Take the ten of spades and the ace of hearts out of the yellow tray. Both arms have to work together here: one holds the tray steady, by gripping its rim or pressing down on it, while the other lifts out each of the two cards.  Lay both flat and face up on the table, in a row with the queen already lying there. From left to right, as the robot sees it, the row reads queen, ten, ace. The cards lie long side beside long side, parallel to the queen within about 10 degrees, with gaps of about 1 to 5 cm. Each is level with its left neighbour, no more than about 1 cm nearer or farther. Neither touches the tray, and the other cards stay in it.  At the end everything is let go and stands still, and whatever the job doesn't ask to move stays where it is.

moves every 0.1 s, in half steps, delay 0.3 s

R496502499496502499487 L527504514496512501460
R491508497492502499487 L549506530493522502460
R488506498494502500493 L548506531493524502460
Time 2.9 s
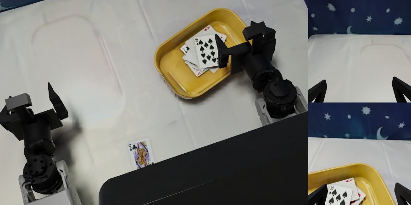C577 R550716348469537588594499534089e598703196 L431714309470537588595499533089e488704161

R484506497494502500500 L538500532495522502476
R483508494492502499500 L541502533494524504491
R485506495492502499500e496504505 L544504532494522504500
R485504495492502499500e497504508 L543504534495522502500
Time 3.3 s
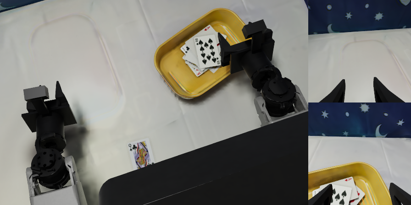C577 R550716348471540587595499532076e597703197 L443715314484541590598499518031e484704162

R485506495492502499500 L545506536492524504500
R488506498494502500500 L540504533492522504500
R486506497492502499500 L539500534494522504500
R485508495492504499500 L545504536495524502500
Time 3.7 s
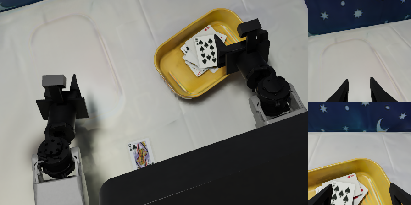C577 R549718347473545585595499530076e595704198 L454717319498545589600499502030e477706165

R484504497494502500500e497504508 L541506533495522502500
R484506497491502501500e502504511 L534502535494520504500
R485506495492502499500 L542504538492524504500
R488504498494502498500 L538502536495522502500
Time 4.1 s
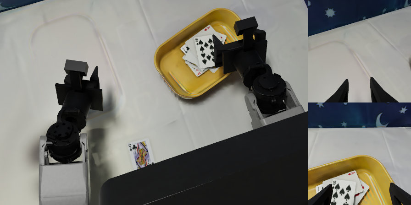C577 R547719347476550583596500527076e593705199 L468718326516549585598499482030e467708172

R485506495492502499500 L536500538496522505500
R485508495490502499500 L541504540494524504500
R484506497494502500500e498504512 L539506534493522502500
R484504497494502500500e504504514 L533500541497520503500
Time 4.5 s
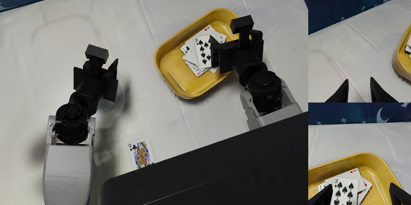C577 R546720347478554581597500526076e593705201 L477719331528553580595498468030e461709180

R485508495492502499500 L541502541494522504500
R489506496492502499500 L538504536494522504500
R484506497492502499500 L533500541497520503500
R484508497492502499500e495504513 L536502544495522502500
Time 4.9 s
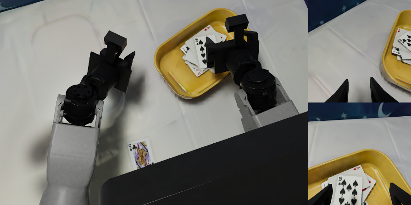C577 R544721346481559579597500523076e591706203 L491722336543558569586496449030e454709193

R484506497493502502500e504504514 L535504540494520504500
R484508497492500499500 L536498544497520503500
R491510497492502497500 L536498542497522503500
R486508497492502499500 L534502541495520502500
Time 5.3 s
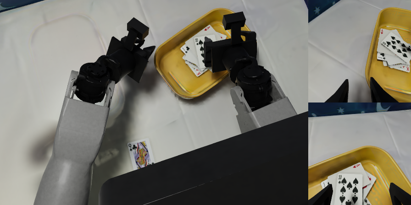C577 R542722346482563576598502521076e589707204 L502724342554561558576493436030e449709206

R487504495e505502510 L514494532499510502500
R489504496e515502512 L509492529501508503500
R491504497496500499500 L514498522499508502500
R497506497 L516504520497510501500
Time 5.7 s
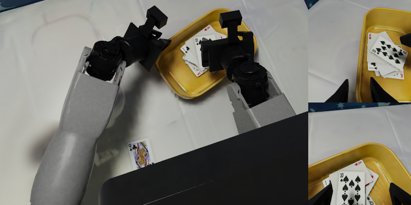C577 R542723346485566573598501519076e588708206 L510725346561563548567491427030e447707217

R489504496e511502512 L509498522500506500500
R489506496497500501500e523502514 L505496523502506501500
R492506497 L504498518501504503500e489490526
R497502501498500499500 L503500516499504502500
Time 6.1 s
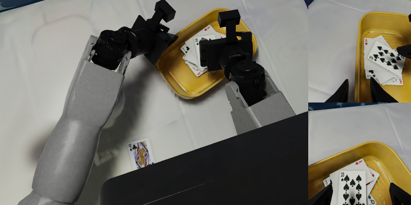C577 R541723345487568572599501517076e589708208 L515725349564564542562489422030e447706224

R492502497 L500496517499504502500
R492502497498500499500e514502513 L498496518500504500500
R492504497e524502517 L494496517
R496502499 L496498511
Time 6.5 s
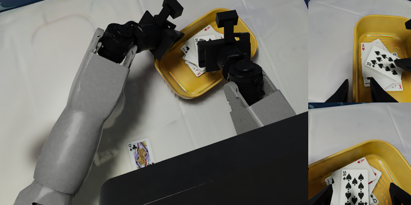C577 R541723345486569571598502518076e592708210 L518725351565565539558489420030e446705228

L496498507
L494498506
R496502499 L492498506
L492498506
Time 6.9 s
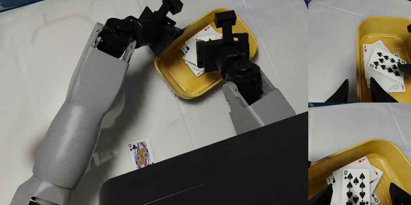C577 R541724345487569571598501518076e594708211 L518725352566565538558489419030e446704230

L494500504
L494500504
L497498503
hold
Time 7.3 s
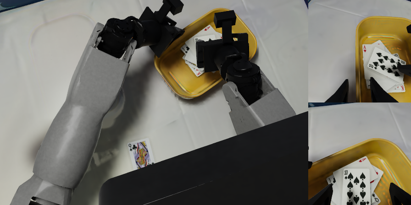C577 R540724345486570570598501518076e594708211 L518725352566565538558489419030e446704230

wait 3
R495516502496500501500 L492522493499502504500
R492532506491500501500 L484544486496502507500
R494524504493500502500 L485538488496502507500
R492522504493500502500e511504523 L492538493496502505495
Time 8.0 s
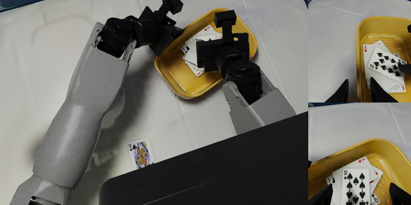C577 R540725345486570570598501518076e594709212 L518725353566565538557490419030e446704230

R492526504491502501500e516504527 L501538496496502505495
R495522509494500500500 L505532498496500505494
R499518508496500501500 L505514498499500502492
R496520505 L504500499500500500492
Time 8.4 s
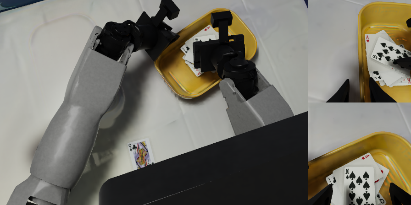C577 R538731345485575565598504518076e594709214 L515733351564568536557489419025e444704230

R497520503496500501500e524500521 L503500499500500500492
R497518501e536500525 L503502499500500500493
R502510505 L503502499500500500495
R508508507 L503502499500500500495
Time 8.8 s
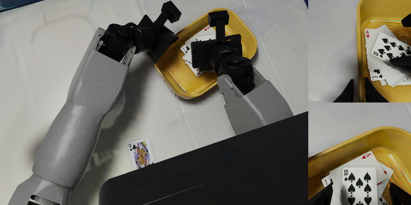C577 R537736346485577562598505517076e596709218 L516735351563569535557489419013e445704230

R502512501 L500500500500500500495
R500514500e528496516 L500500500500500500495
R500510500e532496517
R506504502
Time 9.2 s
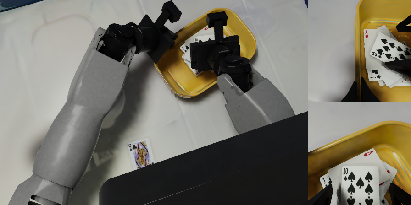C577 R537737347486577562598505517076e600709221 L516735351563569535557489419004e445704230

R510498508 L500500500500500500506
hold
hold
hold
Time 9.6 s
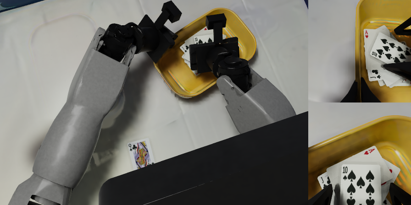C577 R537739347485577562598505517076e604709222 L516735351563569535557489419004e445704230

hold
R498504499
R498506499499500502500
R498510499
R498510499499500504500e521496512
R498508499e520496511
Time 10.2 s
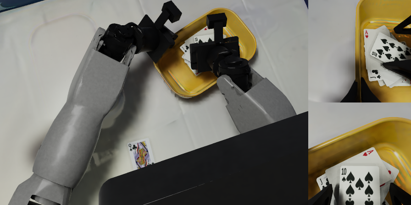C577 R537739347486577563598504517076e604709223 L516735351563569535557489419004e445704230

R504502501
R507498504
hold
hold
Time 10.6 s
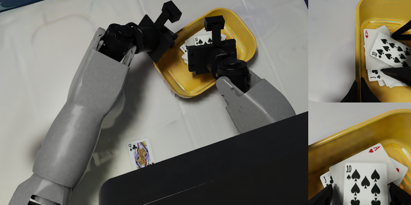C577 R536741347484577562598507518076e606708224 L516735351563569535557489419004e445704230

hold
R502500501500500500495
R500500500500500500495
R500500500500500500495
R500500500500500500495
R500500500500500500495
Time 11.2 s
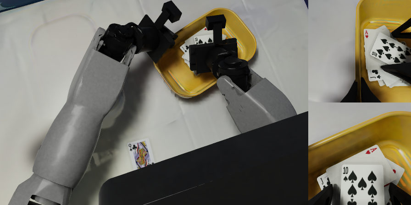C577 R536741347484577562598507517071e606708224 L516735351563569535557489419004e445704230

R500500500500500500495
R500500500500500500495
R500500500500500500495
R500500500500500500495
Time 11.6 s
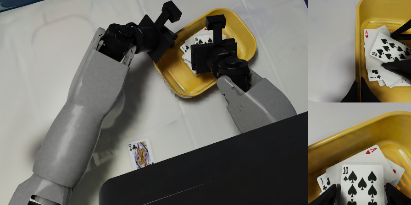C577 R536741347484577562598507517064e606708224 L516735351563569535557489419004e445704230

R500500500500500500495
R500500500500500500495
R500500500500500500495
R500500500500500500495
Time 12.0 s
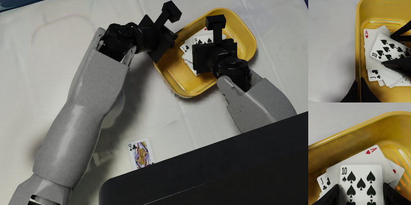C577 R536741347484577562598507517058e606708224 L516735351563569535557489419004e445704230

R500500500500500500495
R500500500500500500508
hold
hold
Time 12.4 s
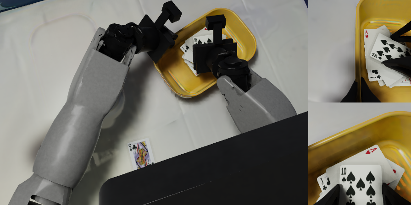C577 R536741347484577562598507517056e606708224 L516735351563569535557489419004e445704230

hold
R501480498504500501500
R499460497508502501500
R498438493514502503500
R498432489520502505500
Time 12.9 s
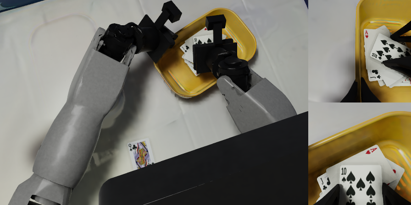C577 R536740347484577562598507517056e606708224 L516735351563569535557489419004e445704230

R499428485521500505500e532488481
R500430481522500503500e534486480
R504456489515500501500
R503488492
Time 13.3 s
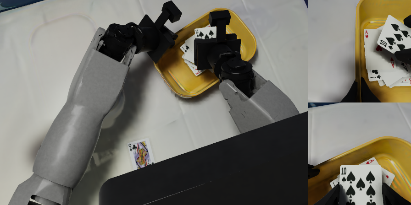C577 R536727347483568571598507517056e608708222 L516735351563569535557489419004e445704230

R501506496
R499506496
R499506496
R499504497
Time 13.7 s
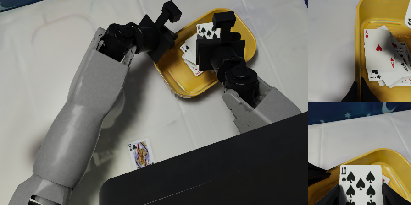C577 R536719345483561577598507517056e611706220 L516735351563569535557489419004e445704230

hold
hold
hold
hold
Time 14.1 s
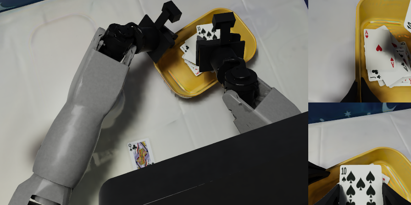C577 R536720345483562577598506517056e611706219 L516735351563569535557489419004e445704230

R486500472490496505500
R475498445480492510500
R476496445482492511500
R475494445482494511500
R472496440477492511500
R477496450482494511500
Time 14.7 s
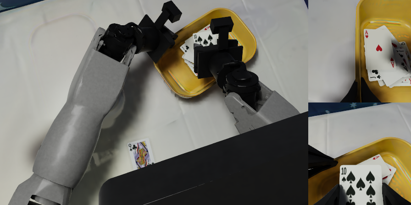C577 R532720337476568569597513521056e610706216 L516735351563569535557489419004e445704230

R474494447482494511500e494496479
R475496438478492509500e496496480
R477494450482492509500
R477496450484492509500
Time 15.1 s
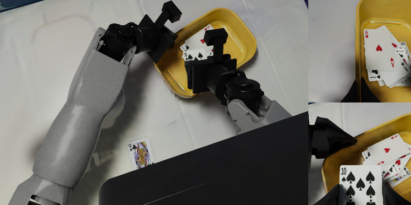C577 R528720328468574559595522523056e606706210 L516735351563569535557489419004e445704230

R470496439479492512500e527494503
R478496448482492509500e536494512
R485498452485492507500
R486500449482494509500
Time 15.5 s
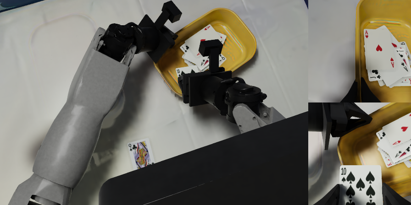C577 R522720316460580545592532524056e606705207 L516735351563569535557489419004e445704230

R479500450482494509500e529494508
R485518451487494506500e556486517
R500534458490494503500
R508528475
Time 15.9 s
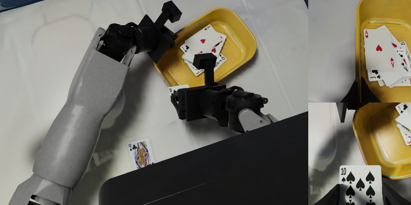C577 R518720305452582532588542524056e611703207 L516735351563569535557489419004e445704230

R501534466493498502500e560480523
R496534463494496504500e572478535
R504538463495496502500e576476539
R513528486
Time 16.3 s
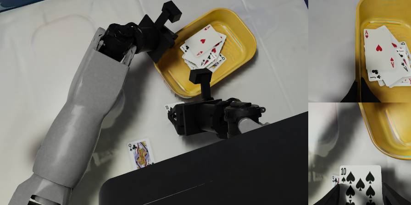C577 R516726296449582524585546524056e621700209 L516735351563569535557489419004e445704230

R506518489498498499500
R495514484e528490524
R498516482497498501500e533488528
R506518487496498499500
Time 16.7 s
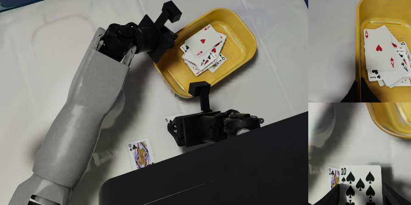C577 R516731291447582520584548525056e630697213 L516735351563569535557489419004e445704230

R506510502
R507510498500498500500e525490526
R506512494e529488527
R509514492
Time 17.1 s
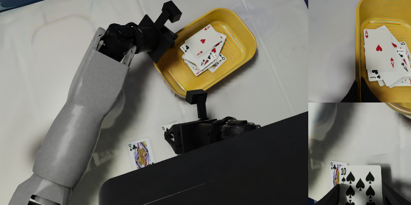C577 R515734287446582517583550523056e633696214 L516735351563569535557489419004e445704230

R514516496
R516516501503496497500e535486533
R518516502503496497500e535486533
R518516502503496497500
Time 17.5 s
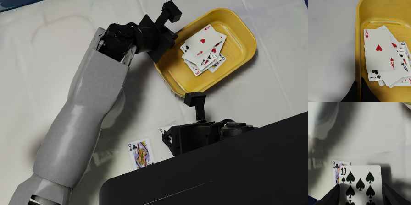C577 R514734285444581517583552522056e633696214 L516735351563569535557489419004e445704230

R518516502503496497500
R518514502502496494500e533488533
R522510503503496492500e533488534
R522510503503496492500
R521508505503496492500
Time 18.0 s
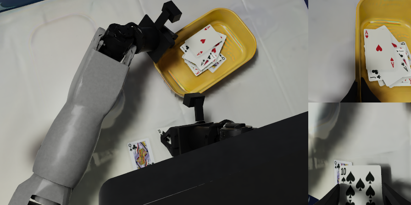C577 R513735285443580516582554522056e633696214 L516735351563569535557489419004e445704230

R521508505504496493500e533488534
R521508507504496495500e533488534
R521508507504496495500
R521508507504496495500
R521508507504496495500e533488534
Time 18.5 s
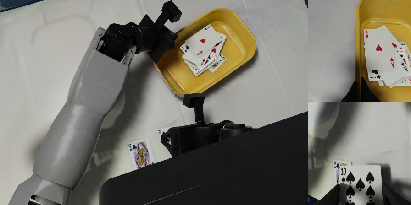C577 R513735285443581516582553522056e633696214 L516735351563569535557489418004e445704230

R521508507504496495500e517492506
R519510506507498498500e506492483
R516514501506500500500e489492452
R516520491504504501500e472492423
R500500500500500500500
R500500500500500500500
R487492500
R500496513
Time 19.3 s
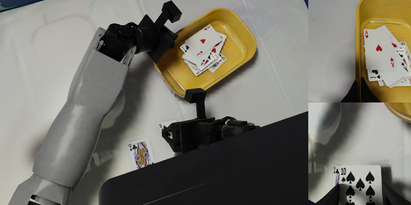C577 R516735288445581520583551523056e632696213 L516735351563569535557489418004e445704230

R505498510
R500498506e515498524
R500498506e513498524
R501498509
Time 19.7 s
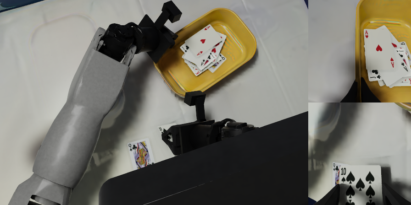C577 R513735287442579518581553525056e631696211 L516735351563569535557489418004e445704230

R502498507
R496498499
R497498497
hold
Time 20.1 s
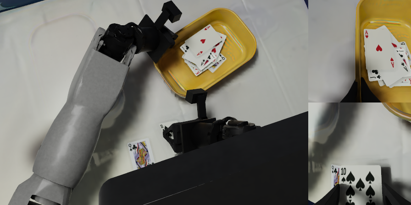C577 R514735288443580520581553525056e632695213 L516735351563569535557489418004e445704230

hold
hold
hold
hold
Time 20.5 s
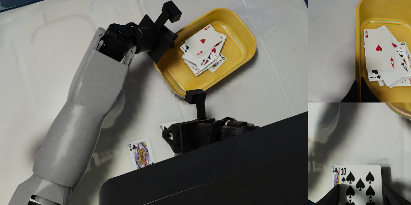C577 R514735288443580520581553525056e632695212 L516735351563569535557489418004e445704230

R501502498e497500490
R503508492e486498466
R505516485501504503500e473494436
R508524475e465490416
R510528465496504501500e465486418
R510522472e473490442
R505510487e486494472
R501504496
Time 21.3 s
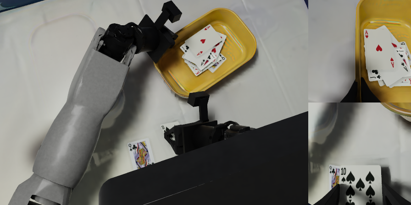C577 R515738286443579522582553524056e628695203 L516735351563569535557489418004e445704230

hold
hold
hold
hold
